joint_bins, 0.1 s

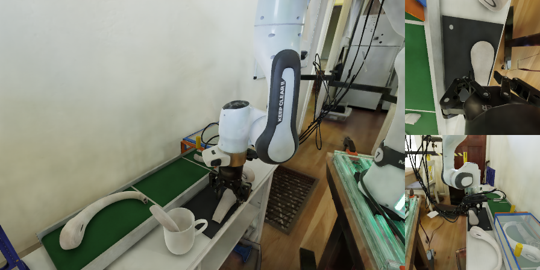R joints 6 39 -3 -142 -18 182 -56, 426 54 26, 2 0 -100, -98 18 -2, 70. Camera 318 571 514, 33 -85 -42, -93 -36 0

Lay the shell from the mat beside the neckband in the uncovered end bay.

129 128 127 128 128 128 128 88
